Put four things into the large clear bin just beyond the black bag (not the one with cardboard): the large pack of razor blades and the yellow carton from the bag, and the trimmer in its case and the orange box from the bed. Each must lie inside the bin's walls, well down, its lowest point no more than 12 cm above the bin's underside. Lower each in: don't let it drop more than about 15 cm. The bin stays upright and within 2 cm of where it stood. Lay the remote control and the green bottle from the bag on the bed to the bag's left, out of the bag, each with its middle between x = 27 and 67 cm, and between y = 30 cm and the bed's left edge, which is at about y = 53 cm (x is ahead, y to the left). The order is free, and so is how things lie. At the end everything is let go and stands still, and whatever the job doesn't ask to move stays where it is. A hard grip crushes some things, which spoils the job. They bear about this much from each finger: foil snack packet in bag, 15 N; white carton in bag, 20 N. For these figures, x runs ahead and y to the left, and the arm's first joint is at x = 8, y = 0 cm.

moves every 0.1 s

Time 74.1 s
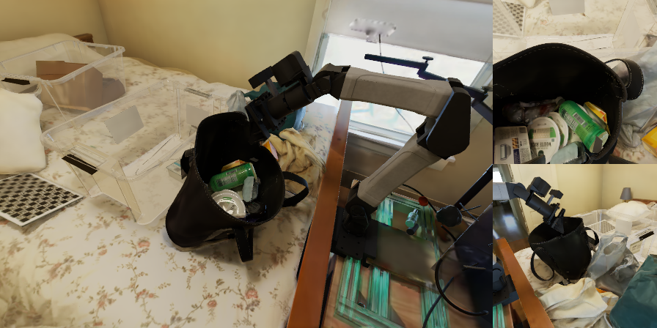C539 R510593399436568535548501588074

R498494492499498498500
R496489484499495496500
R492486472498492494500
R490490465496490492500
R492499472496492491500
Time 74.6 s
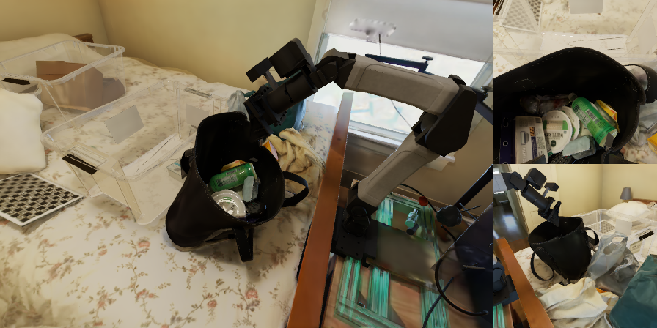C539 R509585389435571527539500592074

R489510472495492491500
R487519469494491490500
R486524464493490489500
R487532465493491489500
R488536468493492489500
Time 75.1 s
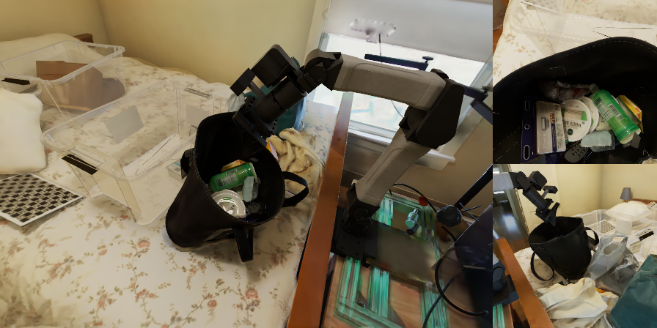C539 R504589378440579515526501597074

R489541468492492489500
R493537476493495490500
R494542475494495490500
R495547473494494489500
R494554468493493487500
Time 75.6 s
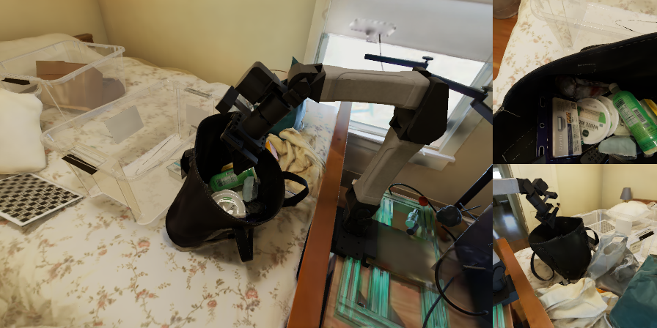C539 R498598368443582506517504598074

R499548475494495487500
R500546477495497489500
R500541479496498491500
R500542478496498490500
R503543480496498489500
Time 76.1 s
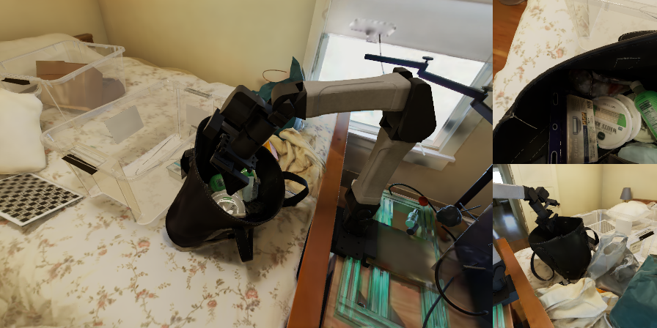C539 R494607361446584501512507599074

R505537486497499490500
R507534488497500492500
R508531489498500493500
R509532489498500493500
R510532490498500493500
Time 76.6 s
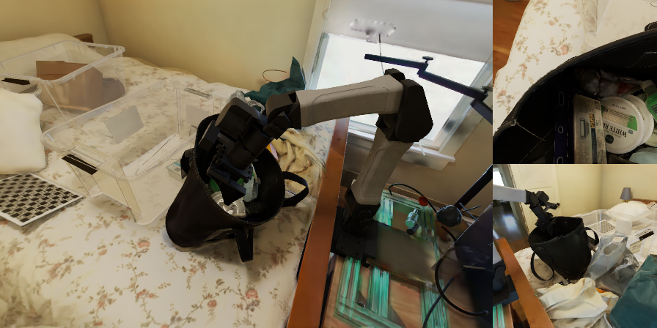C539 R493612358447585499511508599074

R510531491499501493500
R511530492499501493500
R510529492499501493500
R511527494499501493500
R511525495500501493500
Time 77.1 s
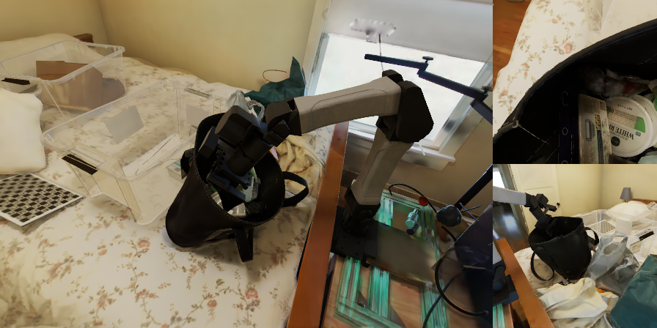C539 R493615356446584498511509599074

R511523496500500493500
R510522497500500493500
R510522498500501493500
R510522498500501493500
R509519499500501493500
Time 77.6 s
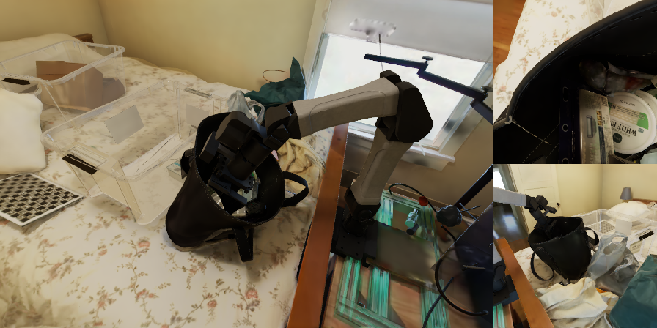C539 R494618355449586498511509599074

R505512499500501495500
R503505500
R503502500
R502501500
R502501500
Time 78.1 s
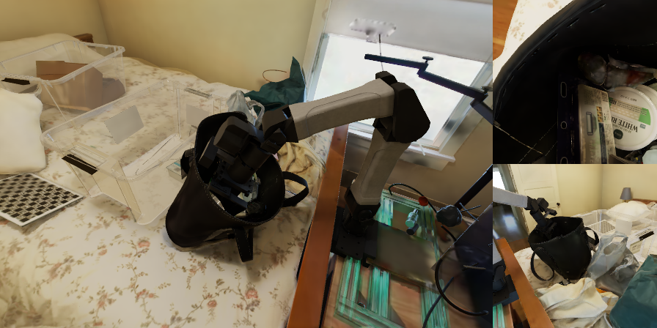C539 R495621355452588498512509599074

hold
hold
R503508499
R506517497501499500500
R508523495
R507523493502500500500
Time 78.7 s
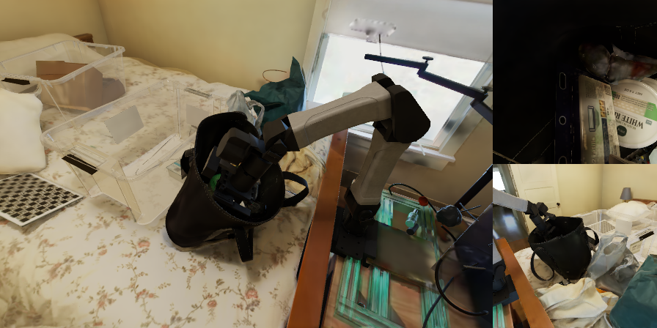C539 R498628353454589498511507599074

R506521497
R505520501
R506516512
R506511521
R502501526
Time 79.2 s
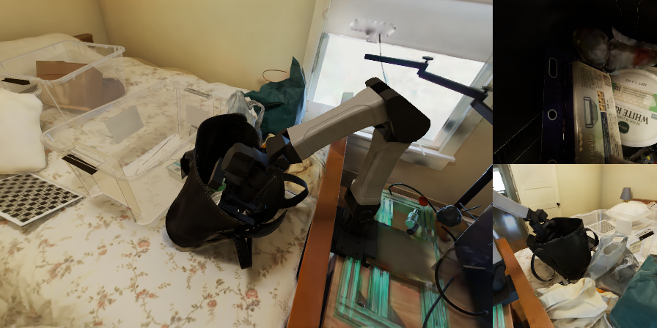C539 R501636355455589500513506599074

R499493527
R497489524501498502500
R496489519501498502500
R494487519502498503500
R491484518502498505500
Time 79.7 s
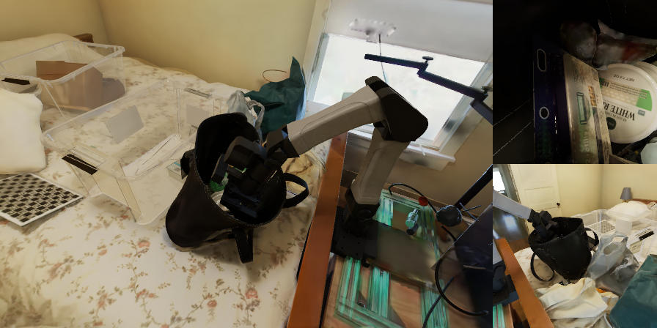C539 R503637361457590499513507599074

R490483517502498505500
R489482516502499505500
R487481516501499506500
R486480516501499506500
R487480515501499506500
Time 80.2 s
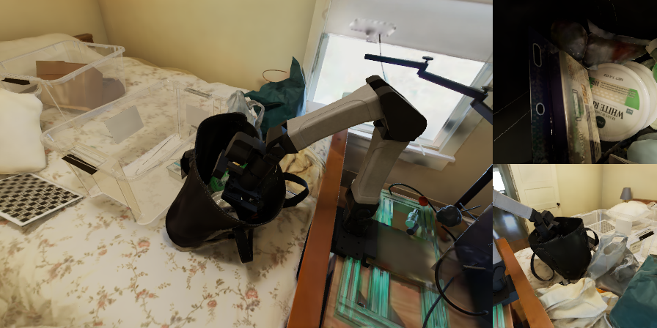C539 R504636365458591500513506599074

R487482512501499506500
R487483509501499506500
R487484508501499506500
R487484507501499506500
R487484507501499506500
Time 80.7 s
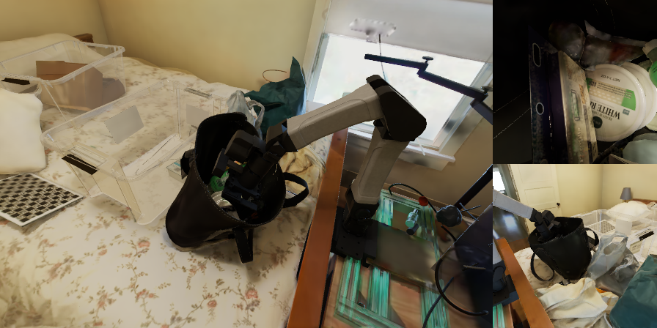C539 R504636366458591500512506599074

R487484507500499506500
R489485506500499506500
R493490503500499504500
R497493500
R497494499
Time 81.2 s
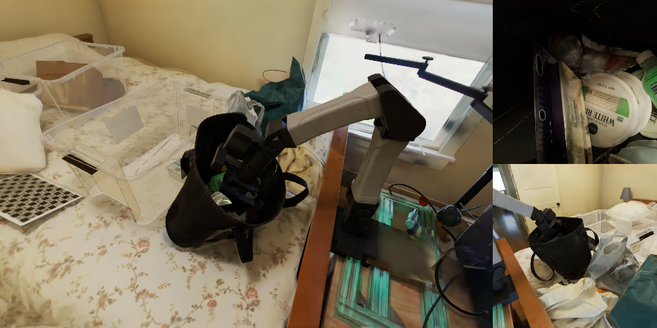C539 R501633368455589500511506599074

R498495499
R498496499
R499498499
hold
hold
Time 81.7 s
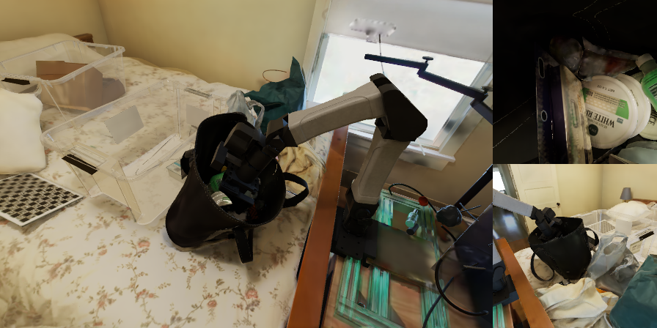C539 R501632368454589500511506599074

R500500500500501500460
R500500500500500500460
R500500500500501500460
R500501501500501500463
R502502498499501499476
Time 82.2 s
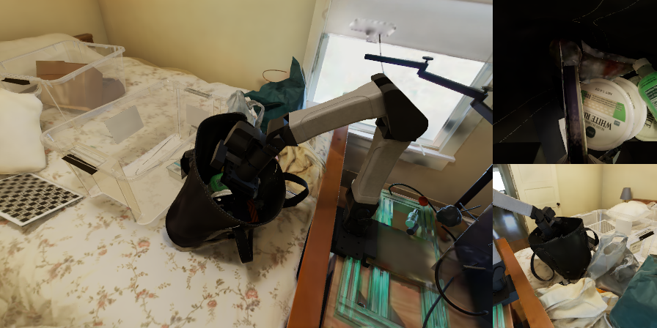C539 R500631369453588501510504599020

R503503496498501499480
R502503497498502499481
R503503498498501499481
R503503498
R502503497
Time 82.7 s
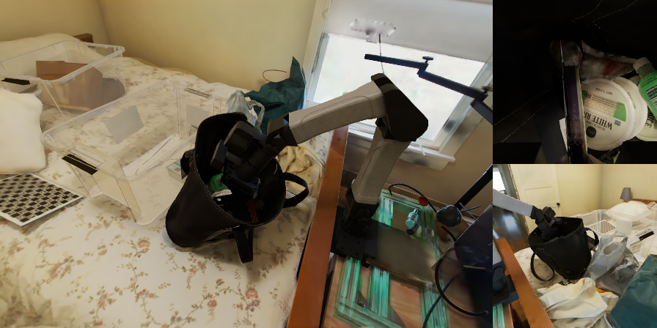C539 R500631368453588501511505599020

R502503498
R502503498
R502503498
R502503498
R502503498
R502503498
R502503498
R502503499
R502503499
R502503499
R502503499
R503493499
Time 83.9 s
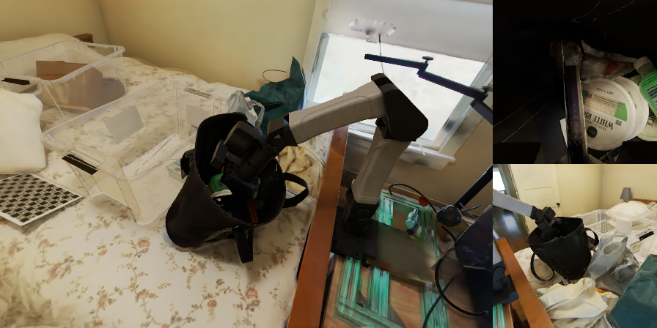C539 R500631368452588500511506599020

R504484500
R505474501
R504464502500501502490
R504458508501503504490
R503453512502504507490
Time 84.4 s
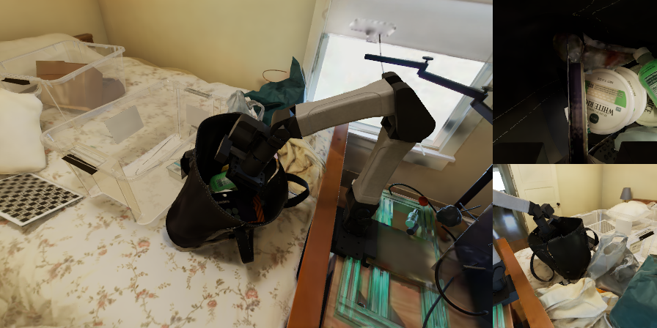C539 R505625367457590497513509599019

R501443518504507511490
R498434524506510514490
R497423528507512518490
R499417529508512520490
R503414527510511520490
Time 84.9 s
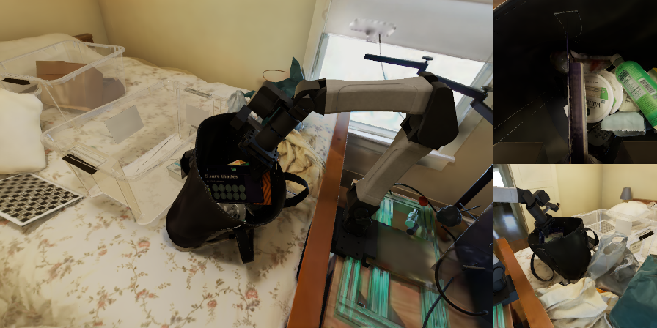C539 R510605371447585502524513596019

R505412525511509520490
R505412526513507519490
R506412529514507518490
R496417532516505518490
R487422535517504518490
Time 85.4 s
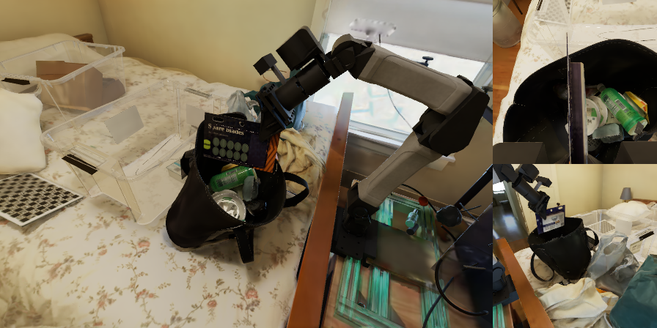C539 R511576377431571511529514595019

R474440531516502515490
R465460526514501511490
R458475522512499508490
R470481518511500505490
R469479516511500507490
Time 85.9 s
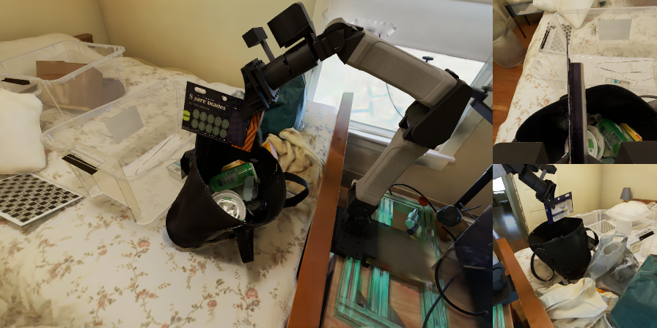C539 R499567382423563514528512595019

R464475514512499509490
R455473515512499510490
R467480513511500507490
R467479515511501507490
R465474516512501508490
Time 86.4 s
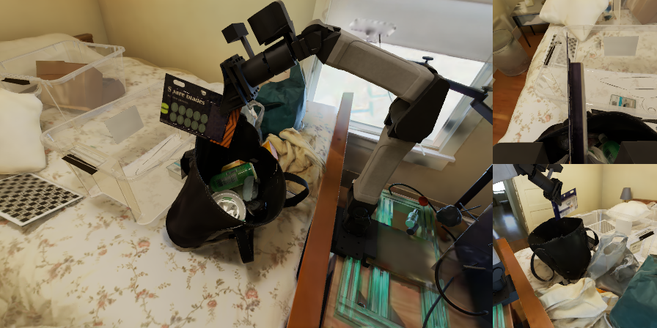C539 R487566384419558513524512596019

R456468518513501511490
R468474516512502509490
R468476516511502508490
R465473518511503508490
R456469520512503511490
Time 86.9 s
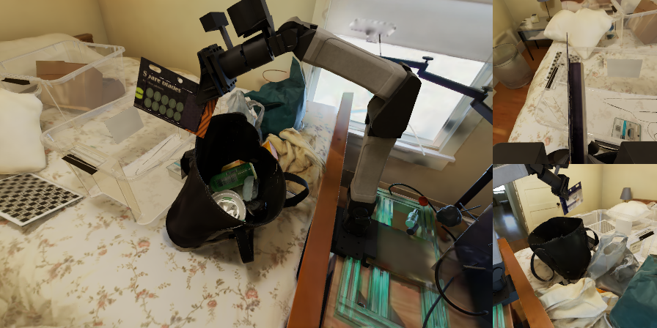C539 R470561387414548514522511597019

R468474517511503509490
R469483518511504507490
R466488520511504507490
R458490523512504508490
R469493519511504505490
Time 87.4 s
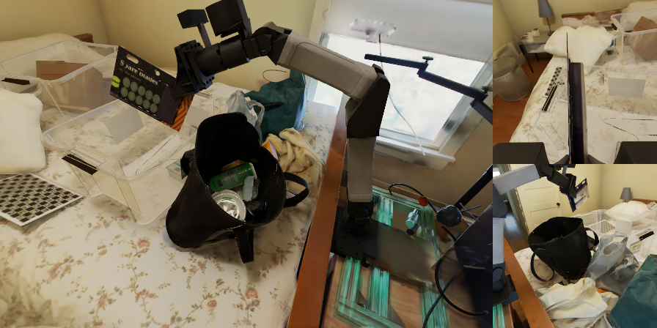C539 R456561391410542515521510597019

R472499521511505504490
R471499523511505504490
R466500526511505505490
R474499523510505504490
R476505525510506503490
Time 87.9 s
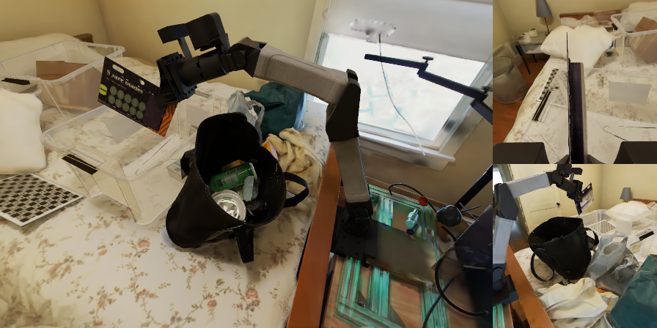C539 R445569394410541516521508597019

R475506528511506503490
R471508532511507504490
R479505528510506503490
R481509530510507501490
R480510534510507502490
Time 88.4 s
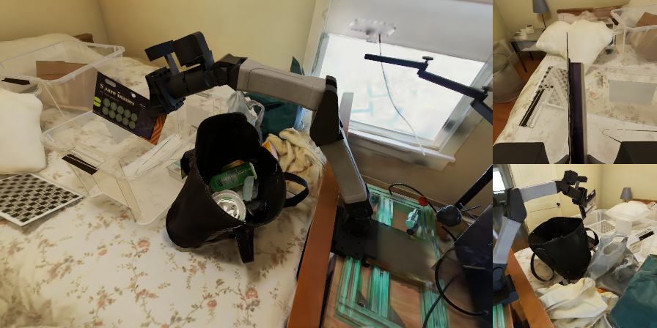C539 R436579398410541518522506597019

R476511537511508503490
R483508533510508502490
R485513532510507500490
R483513532510507500490
R480515533510507500490
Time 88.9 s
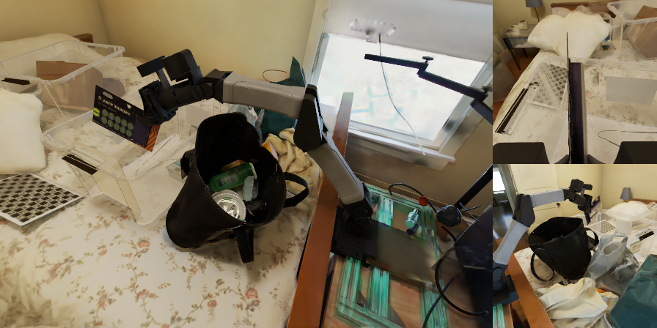C539 R429590403412542520524505597019

R485509530510507501490
R490517528509506498490
R492521527509505496490
R491525528509505495490
R494518526509505496490
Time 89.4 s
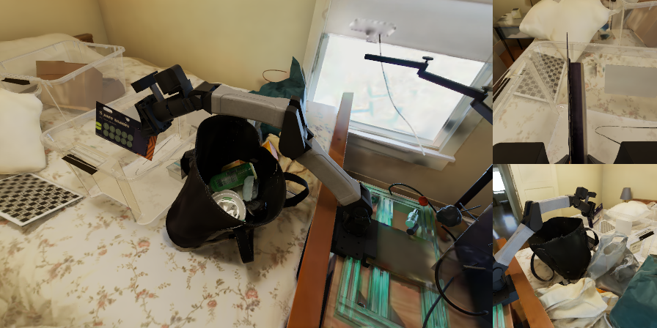C539 R425603407415548521525503597019

R498521522508505494490
R501519520508504494490
R500515519509503495490
R500513519509503496490
R499506519509503498490
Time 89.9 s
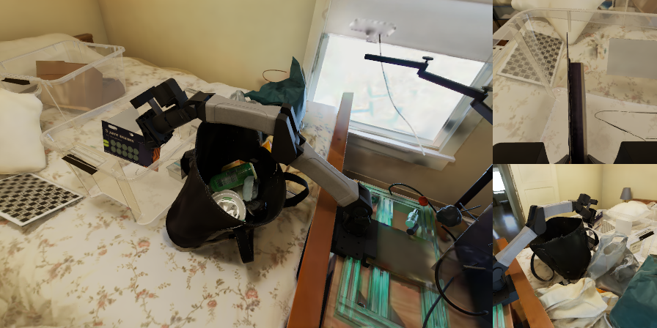C539 R425614407420557520525502597019

R501504517509503498490
R502503516508502497490
R503505514508502496490
R502506514508502497490
R500504515508502498490
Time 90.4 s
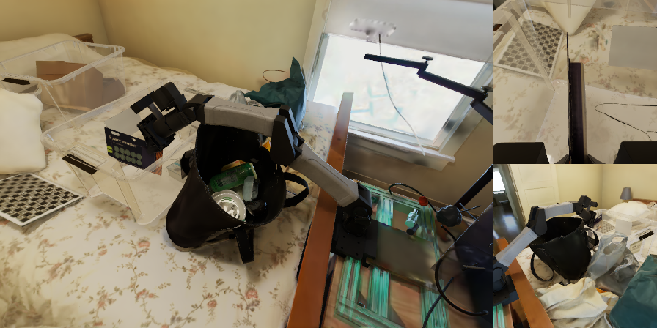C539 R427618407423560519525502597019

R501504514508502497490
R502506514508501497490
R500505514508501498490
R499501514509501499490
R499501514508501499490
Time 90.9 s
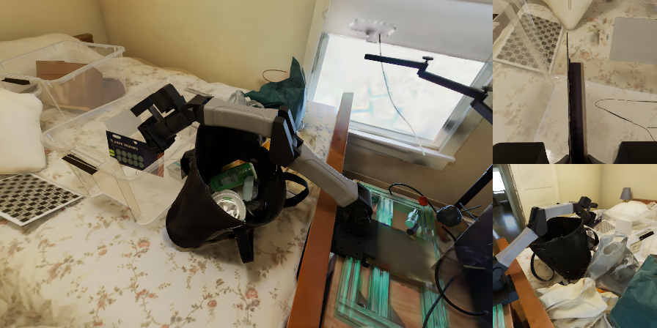C539 R428620407424563518524501597019

R499501514508502499490
R499501514508502499490
R498499514508502500490
R498498515508502500490
R498497513508501500490
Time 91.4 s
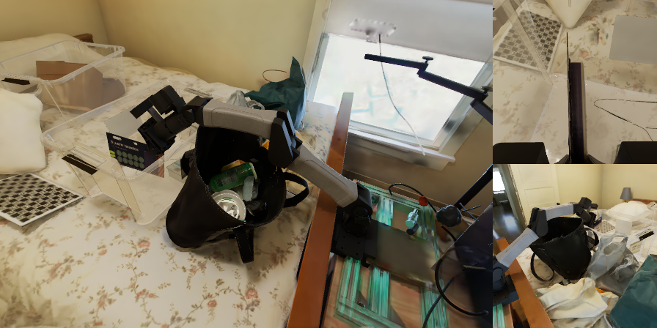C539 R427621408425563519524499597019

R499496510506501500490
R501496507504501500490
R500496505
R500498502
R500498501
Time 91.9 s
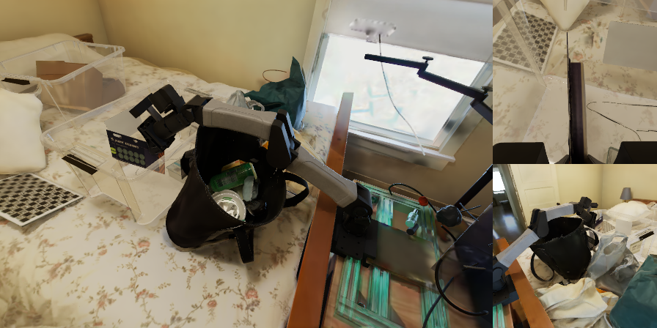C539 R427620410425562523524494597019

hold
hold
hold
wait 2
R501501498
R501499498
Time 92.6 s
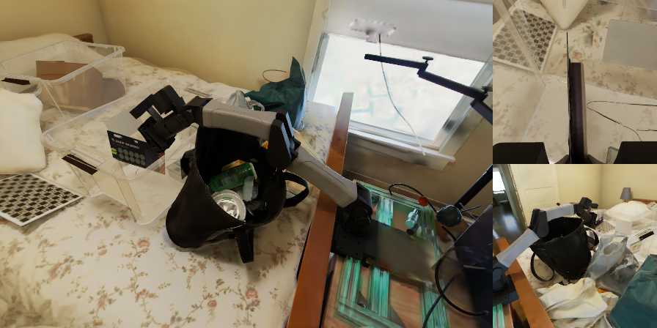C539 R427621410425562523525494597019

R500497499
R500497499
R500496499
R500496500
R500497500500500501540
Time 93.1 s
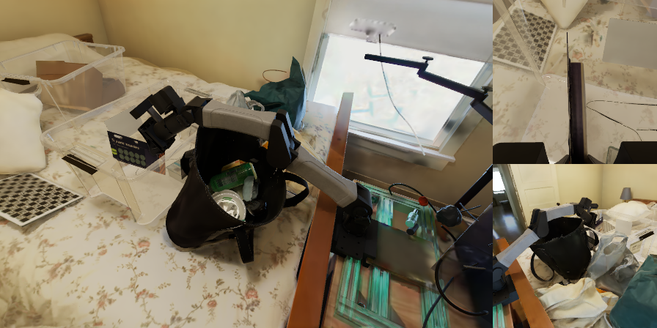C539 R427621410425562523525494597021

R500496500500500501540
R501496500500501500540
R501495499500501500528
R500494500500500501508
R498492500500500503505
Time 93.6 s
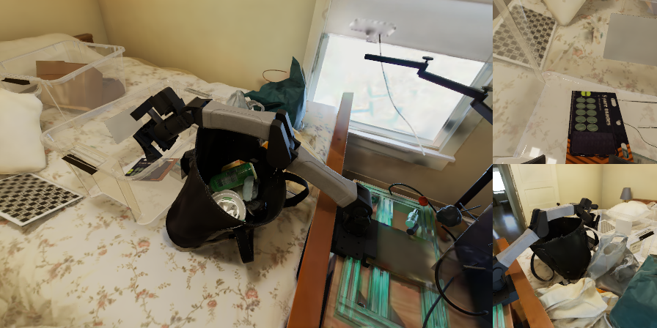C539 R427622410426563523525494597073

R498492500
R501495499
R502498499
hold
R499492500501500502500
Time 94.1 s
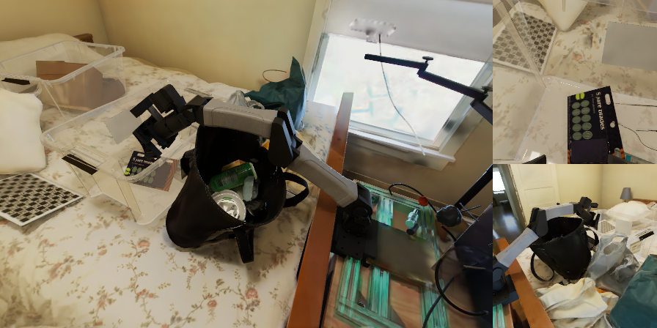C539 R427620410425562523525494597072

R498482501502500504500
R497465505504501508500
R495451508505502512500
R497438513505504516500
R501433517504506517500
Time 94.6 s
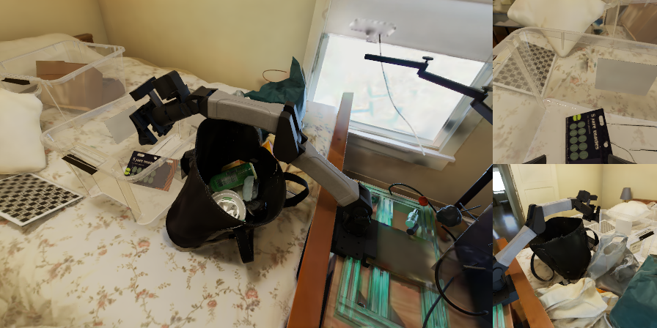C539 R425603412416548527527494596072

R516437514501507513500
R528442510499507510500
R535459502497506503500
R537471497497505499500
R537483494496504496500
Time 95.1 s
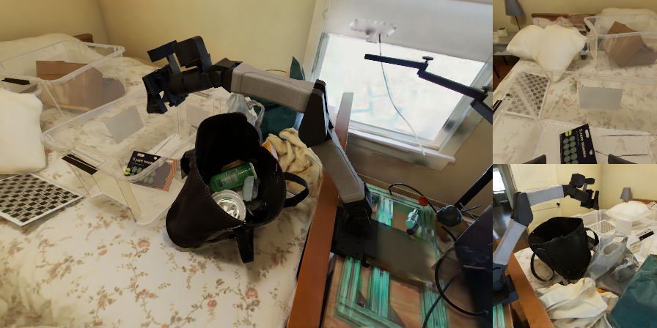C539 R437580414414538533535498594072

R526497496497503495500
R526501497496503495500
R531502497496503494500
R538499495496504493500
R528494497498503495500
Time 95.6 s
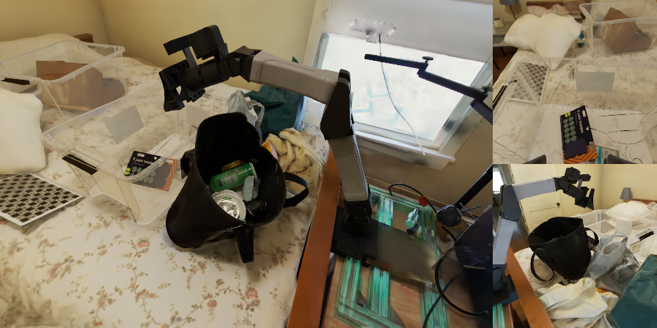C539 R450576411417546533537500593072

R529491497498503497500
R533496497498504496500
R541502496496505493500
R530503498497504494500
R529503499498504496500
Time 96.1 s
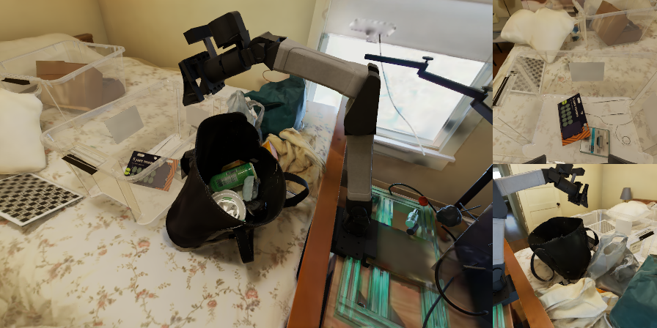C539 R464570409420550535541501591072

R533507499498504495500
R540511498497505493500
R530508500498504495500
R530507501498504496500
R533510500497504494500
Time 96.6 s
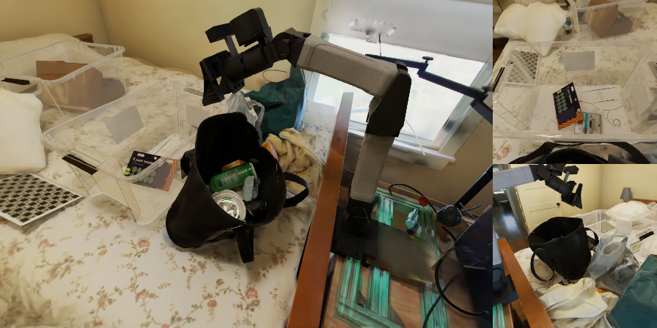C539 R479570407424554537545502589072

R540514500496505493500
R528511501497504495500
R529511501497504495500
R532514501497503493500
R540518501496504491500
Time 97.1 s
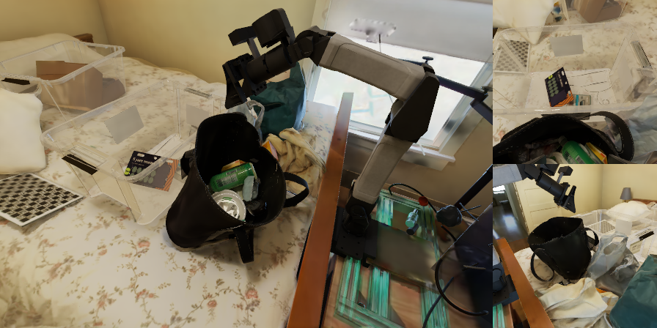C539 R495571407430559540551502586072

R528514502497503494500
R527514502497502494500
R531517503496501492500
R538522504496501490500
R526517503497499493500
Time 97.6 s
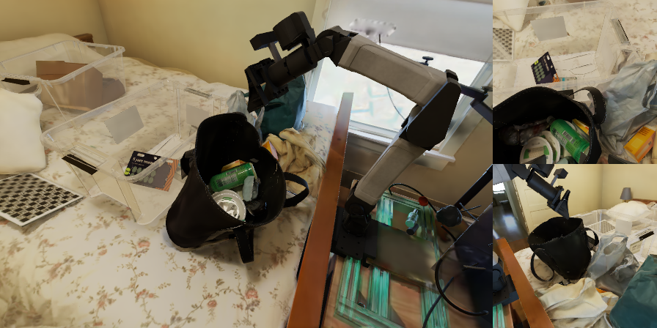C539 R510574409437565543557501582072

R524519502497498494500
R527523503497498493500
R534529504496499491500
R524523503497498493500
R520526505498498495500
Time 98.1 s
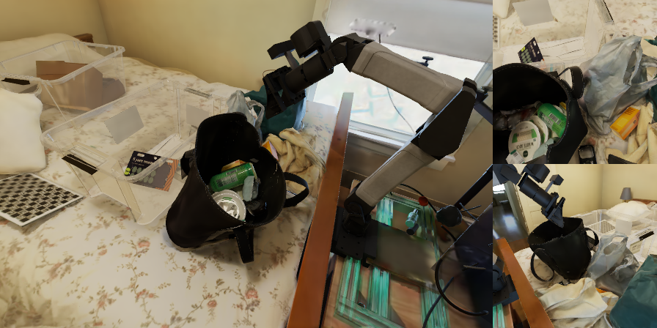C539 R523579411442569543561500580072

R521531506499498495500
R526537509499498494500
R517528507499497495500
R514530506499496496500
R513535507500496497500
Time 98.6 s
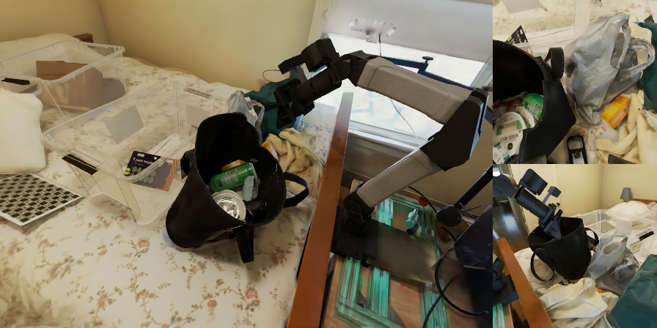C539 R533589414445570546563498578072

R519543507499497495500
R513535504499497495500
R509536504499497496500
R508539505501497497500
R512547505500498496500
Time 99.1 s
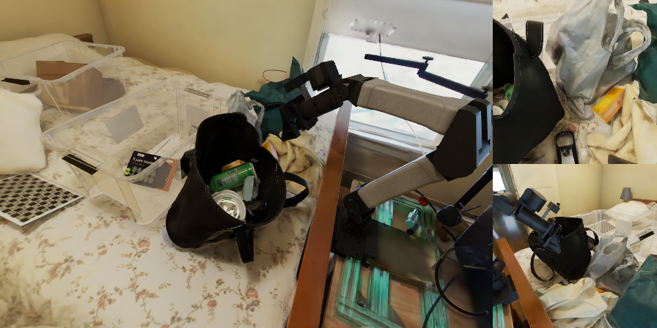C539 R539602417447570549564495577072

R510539502498498496500
R507539499498498496500
R504540499500498497500
R506548497499499496500
R507541497498499495500
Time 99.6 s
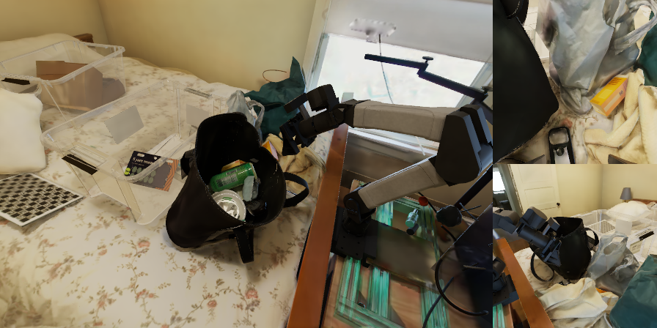C539 R542617417448570550565494576072

R507540492498499495500
R505540489499498496500
R505547483498498495500
R504538485497498495500
R504535481497497494500
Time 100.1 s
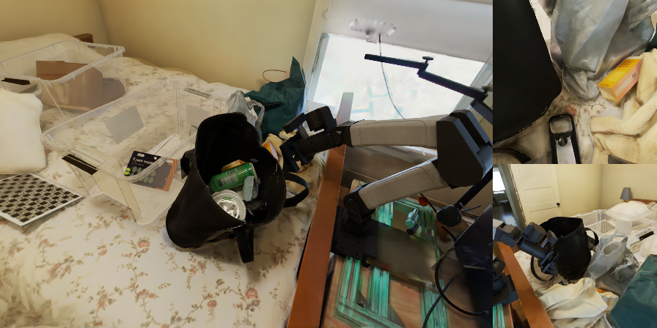C539 R544631412449571549563493577072

R504531480498497495500
R505533477498497495500
R505529481497499495500
R503525489498499496500
R501522496498500496500
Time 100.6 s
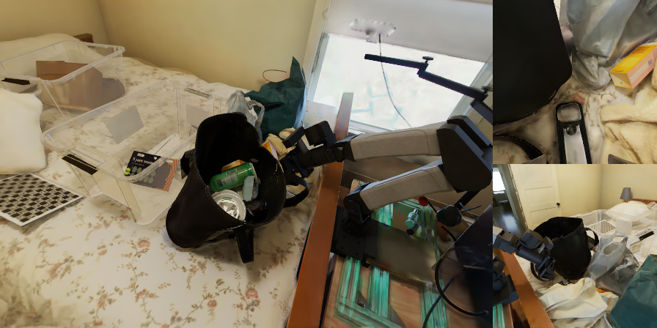C539 R545639407449571548561491578072

R501523497497500496500
R502525495496499495500
R502525494496499495500
R502523494496499495500
R502522494496499494500
